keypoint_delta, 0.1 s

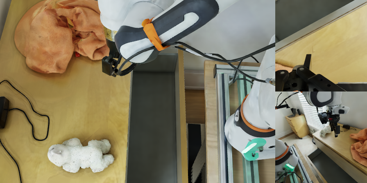R -49 869 565, 0 100 0, -52 0 -85, 88. Camera 1033, 0 88 48, 100 0 0

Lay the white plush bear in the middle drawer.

R490494465492500510509500491
